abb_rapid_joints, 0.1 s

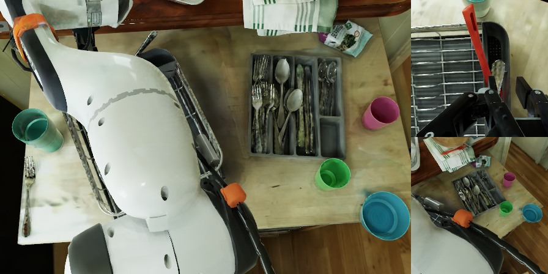R joints -9 22 39 -87 2 102 86, 561 311 275, -19 22 -96, 85 52 -5, 27. Camera 188 -22 1022, 30 5 -95, 17 -99 0
MoveAbsJ [-9.0,21.9,39.0,-87.5,2.0,102.0,86.3], vmax, fine, tool0;
g_MoveTo 26.6;

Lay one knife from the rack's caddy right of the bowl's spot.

MoveAbsJ [-11.2,17.6,38.6,-94.1,2.1,107.4,83.4], vmax, fine, tool0;
g_MoveTo 35.8;
